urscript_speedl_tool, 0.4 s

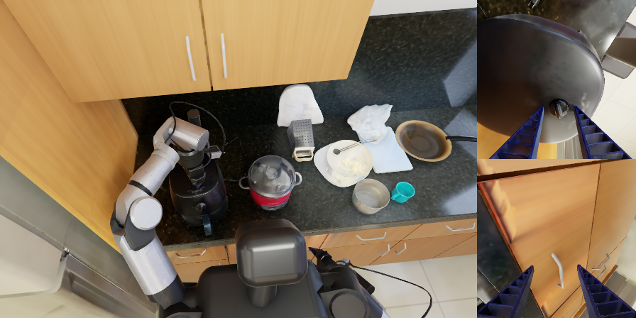R 277 1289 372, -30 62 73, -1 76 -65, 60. L -184 923 537, 0 100 3, 51 2 -86, 44. Camera 1192, -2 82 57, 100 3 0

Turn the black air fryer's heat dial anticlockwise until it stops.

speedl(in_tool([0.000, 0.000, 0.000, 0.00, 0.00, 0.00]), a=5) # right
rq_move(107) # right
speedl(in_tool([0.001, -0.001, -0.013, -0.01, 0.01, 0.02]), a=5) # left
rq_move(168) # left
